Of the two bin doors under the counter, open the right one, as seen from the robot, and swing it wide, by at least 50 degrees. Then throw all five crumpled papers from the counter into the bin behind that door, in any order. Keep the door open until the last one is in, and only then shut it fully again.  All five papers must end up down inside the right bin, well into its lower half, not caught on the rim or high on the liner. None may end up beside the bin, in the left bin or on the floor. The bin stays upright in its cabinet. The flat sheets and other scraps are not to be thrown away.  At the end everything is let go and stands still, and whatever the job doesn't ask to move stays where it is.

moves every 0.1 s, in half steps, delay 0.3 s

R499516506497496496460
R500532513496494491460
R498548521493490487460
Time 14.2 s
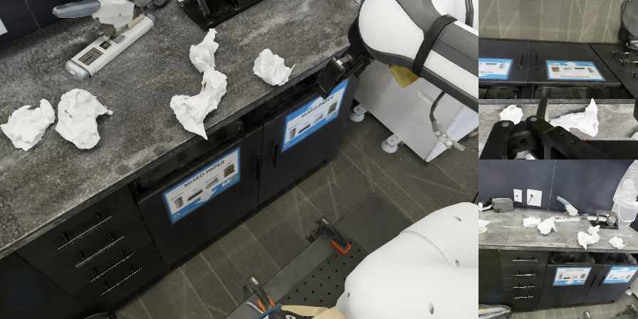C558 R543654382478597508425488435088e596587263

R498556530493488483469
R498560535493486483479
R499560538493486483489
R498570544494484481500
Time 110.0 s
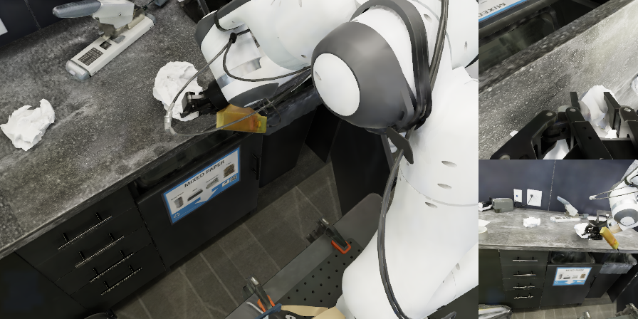C558 R469715415432572515428438468030e544584337

R607518500513526505490
R593516498512522504490
R597518499514522503490
R598520500514524503490
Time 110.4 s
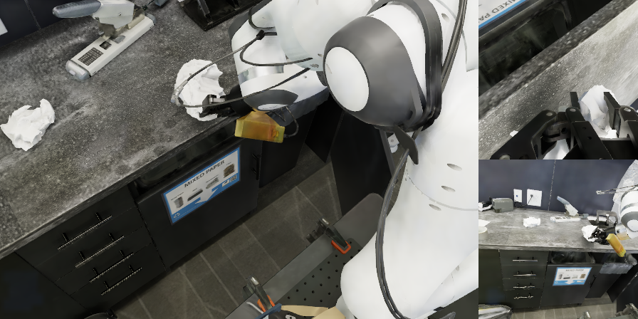C558 R481717416431568525428436473030e548583336

R607524500517528502490
R593520498513524500490
R596524497513524500490
R598526498514526498490
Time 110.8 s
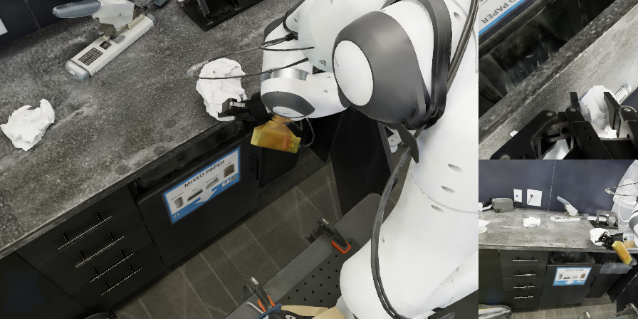C558 R492720418432564536427435478030e551582336

R607530500516530499490
R593528498513524497490
R595534499513524497490
R597542502511526496490
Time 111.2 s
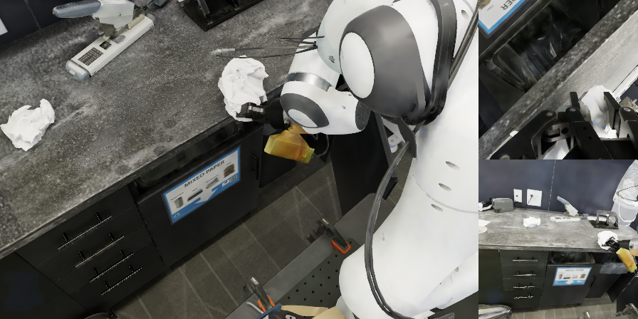C558 R504722420435559548427434482030e553582337

R603550505513530497490
R589550500509524496490
R590558503507524495490
R593562507507526495490
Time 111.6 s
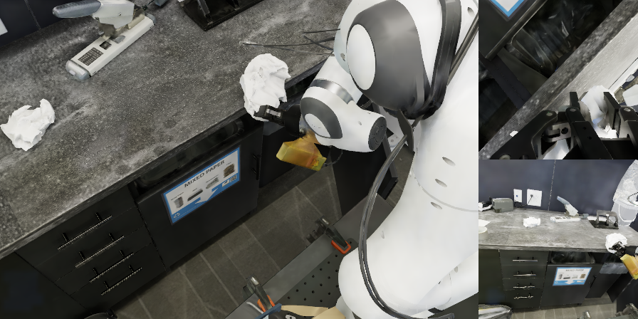C558 R514724422439555558427434486030e555583338

R599566512509528496490
R585562505505524494490
R586568508505524494490
R583574513504524493490
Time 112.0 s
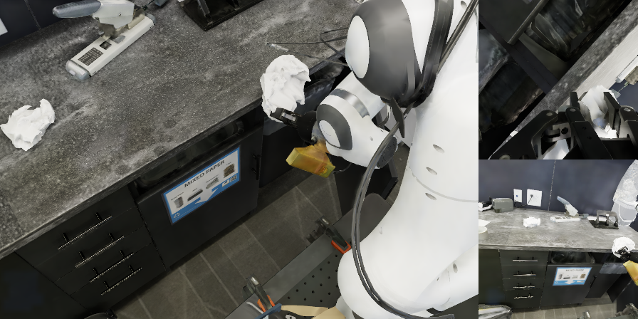C558 R526729425446549568427432491030e557586343

R588580520505524494490
R575574516502520492490e518552563
R572582521501520494490e519560568
R569590528500520496490
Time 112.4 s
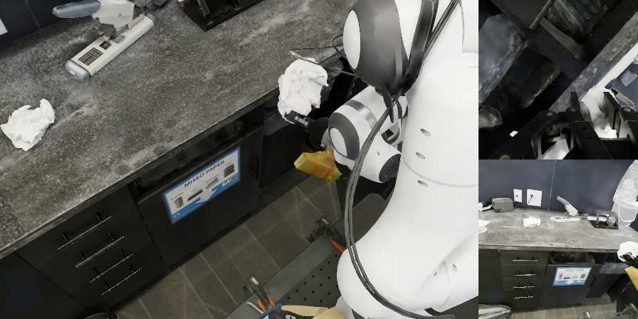C558 R535734429453546575428431496030e558591350

R568596534500520496490
R554588525498516495490
R548594529496514494490
R545598534496512496490
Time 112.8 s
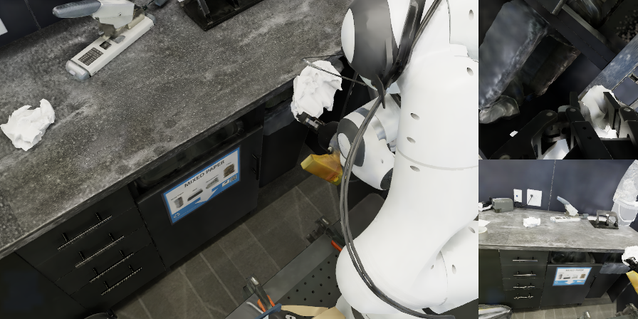C558 R544741434458543580428430500030e559598358

R545602543496512496490
R539590533495512497490e530576551
R534592539496510496490e533578550
R530594547496508496490
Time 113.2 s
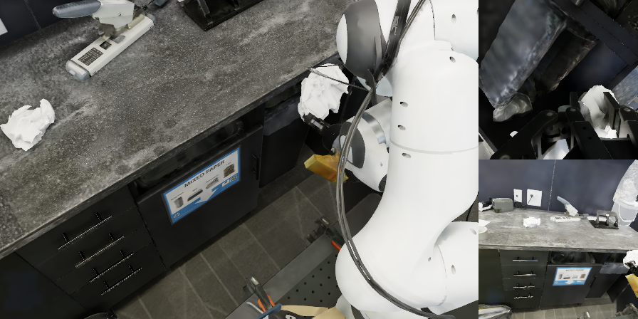C558 R549750440461543582428430503030e561606365

R529598557497506492490
R524586541496504491490
R512586547495498488490
R502582553495494484490e514572530
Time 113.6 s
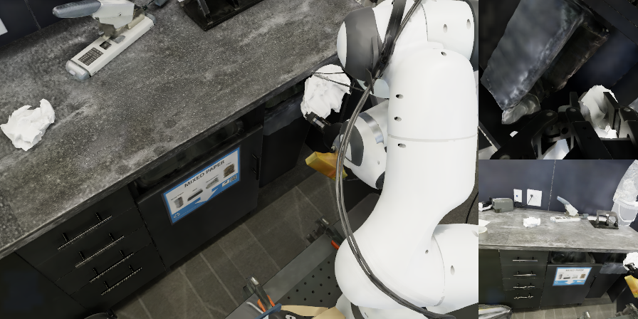C558 R552757447463541583429430503030e563614370

R497582563494490481490e512574529
R485576571496484478490
R478572574497480474490
R472570573498478472490
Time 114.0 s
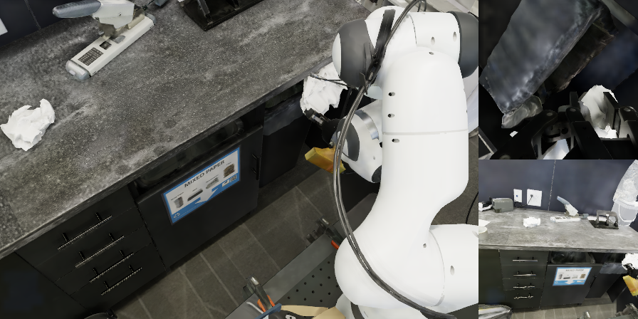C558 R552765458462541583427432500030e563624375

R478564552498484477490
R472562551499486475490
R468562554500486473490
R462562562501484471490
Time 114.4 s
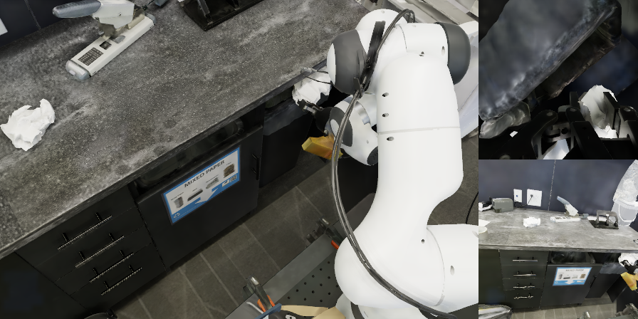C558 R547768470456541580423438490030e562632378

R471558548499488475490
R471558553499490475490
R474560552500492473490e482572509
R476558553500494473490e483574507
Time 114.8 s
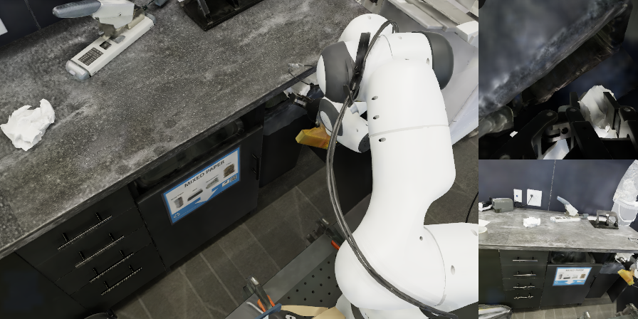C558 R541770480454541579419444482030e559638379

R478556547499496475490
R486552531498498481490
R491550522497500483490
R495550518497500483490
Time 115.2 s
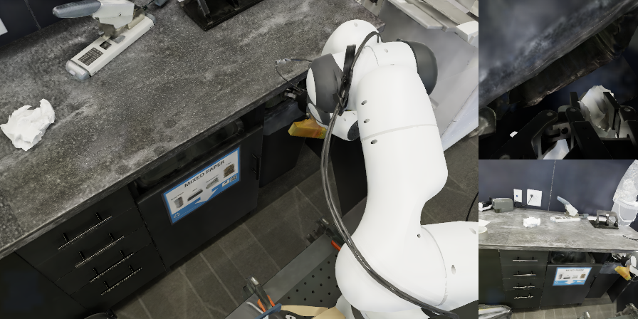C558 R535772489454542578416451476030e556645380

R499548515497502483490
R501546512496502485490
R501544507496502485490
R504542506496502485490
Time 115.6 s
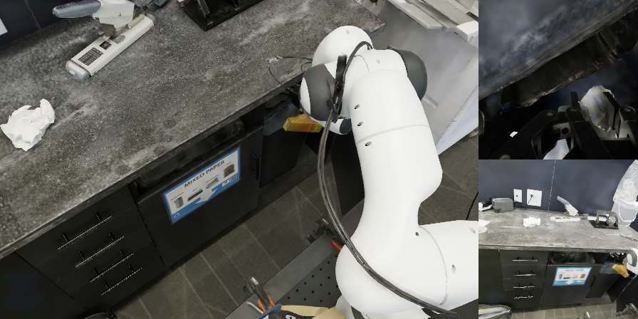C558 R531774494454542578415455474030e554650380

R504542504496504485490e506536501
R504542504496504487490e506536501
R508542502495504488490
R513540497495504488490
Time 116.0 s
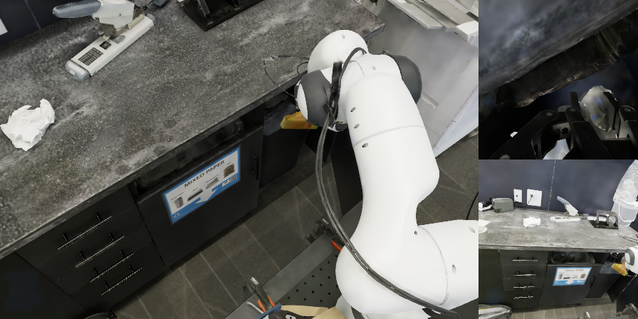C558 R529774496454542578414457472030e553653380

R519538494494504490490
R519538489494504490540
R520536488494504490540
R520536488494504490540
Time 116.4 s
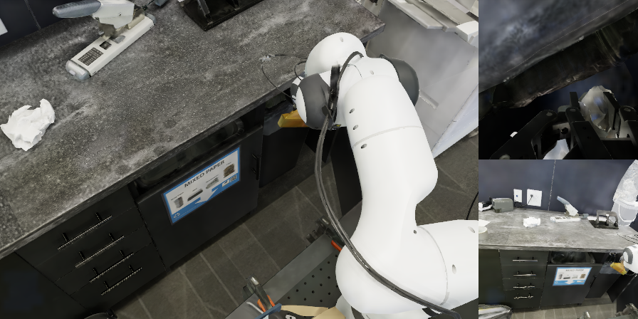C558 R528775498454542578414458472030e553655380

R517532488495504493540
R513522493497504496540
R508510497499502497531
R503502499500502500522
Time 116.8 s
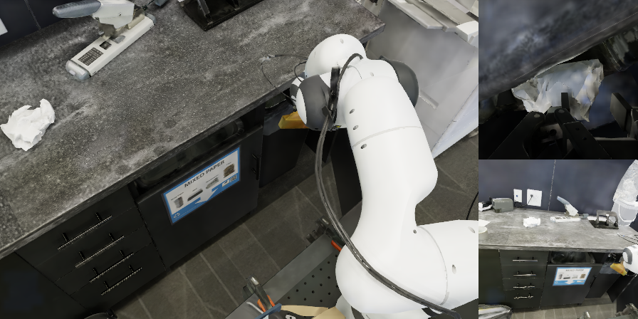C558 R529778497456545578412461473057e553657380

R499496502500502500512
R497496501
R498496499
hold
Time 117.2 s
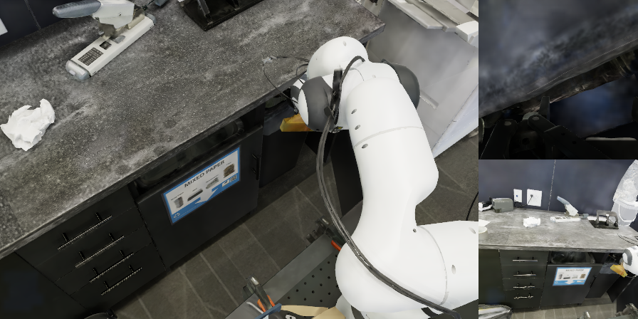C558 R530780497457546578411461474086e554658380

hold
hold
hold
hold
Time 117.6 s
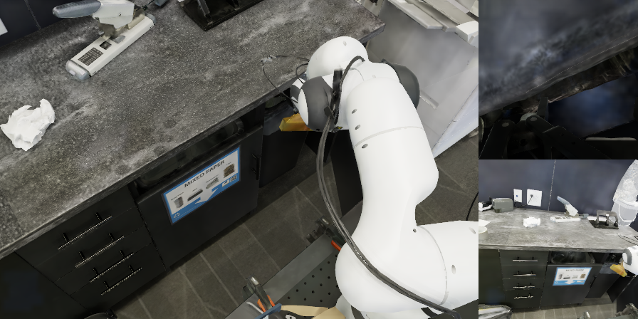C558 R530780497457546578411461474088e554658380

hold
hold
hold
hold
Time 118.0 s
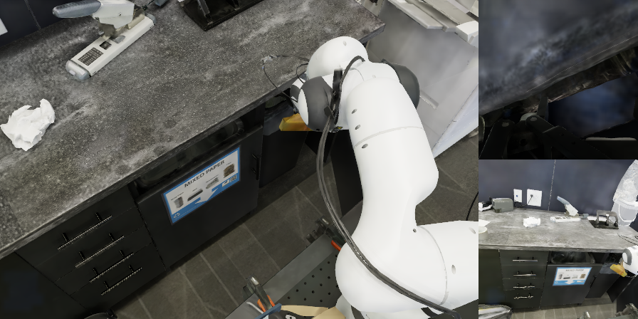C558 R530780497458546578411461475088e554658380

hold
hold
hold
hold
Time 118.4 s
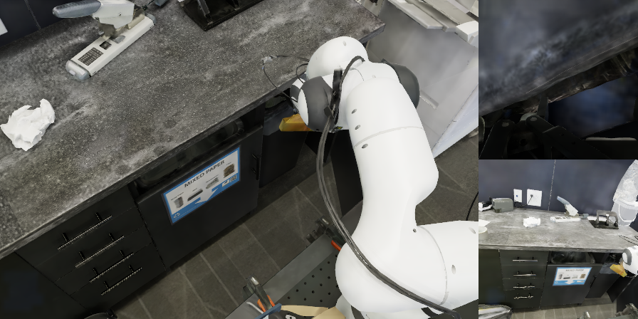C558 R530780497458546578411461475088e554658380

hold
hold
hold
hold
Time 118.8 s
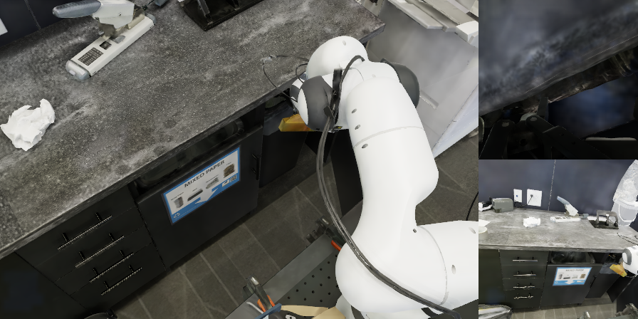C558 R530780497458546578411461475088e554657380

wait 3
R505502494497496496500
R511502488495492493500
R517504479492488489500
R519502476488486487500
R519502471487486487500
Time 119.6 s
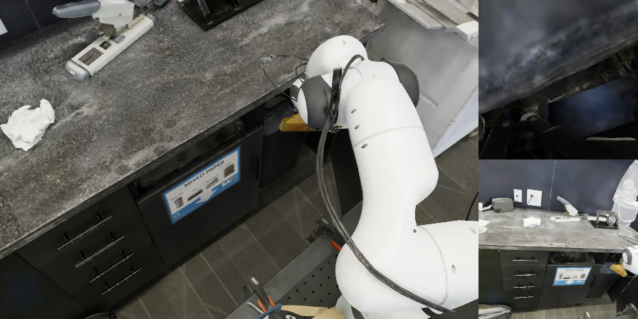C558 R531780496458547578411462475088e554656380

R519502471487486487500
R518502469486486488500
R516504468484486487500
R517504466484488487500
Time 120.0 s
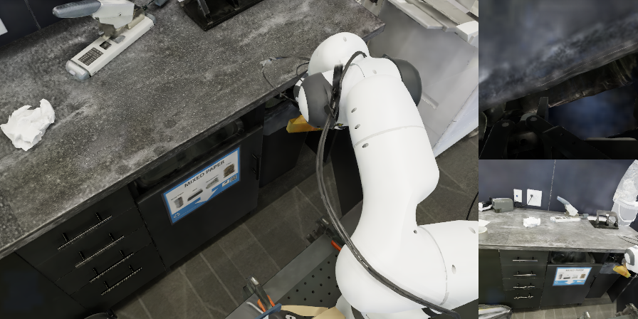C558 R534780494457552574410468470088e554654380

R516504468485488486500
R519504463484486483500
R522502457481482479500
R531500444478478473500
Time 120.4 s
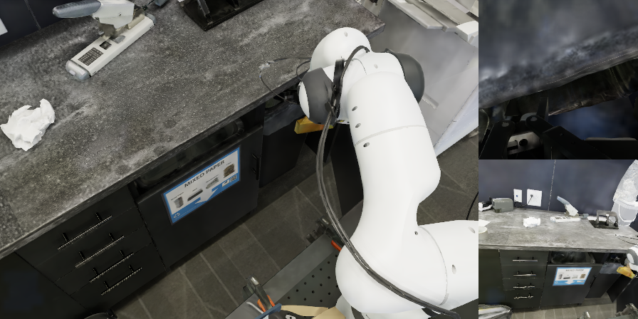C558 R538780490457559568410473466088e554651380

R536494433474476467500
R538488425472474461500
R534482419473474460500
R529474416473474460500
